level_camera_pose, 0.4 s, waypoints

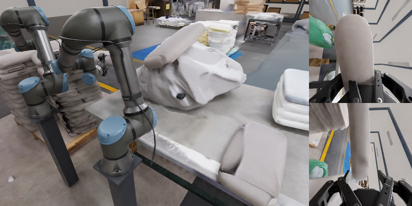R -349 438 1233, 9 0 100, 0 -100 0, 87. L -654 458 1389, 97 -6 -24, -6 -100 2, 50. Camera 685, 0 54 84, 100 1 0
R413610558509500600500400500087 L337614597597494476494400502050

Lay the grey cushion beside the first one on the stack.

R413609556508500600500400500087 L337614597597494476494400502010
